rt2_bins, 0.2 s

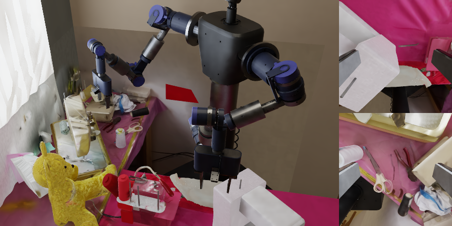R 420 -443 210, 3 -1 -100, 0 -100 1, 90. L 410 486 334, 0 1 -100, 68 -73 -1, 90. Camera 1116 1241 1359, -46 -69 -56, -83 56 0

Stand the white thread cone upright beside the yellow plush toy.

0 124 168 116 128 129 133 1 128 128 128 128 128 128 1
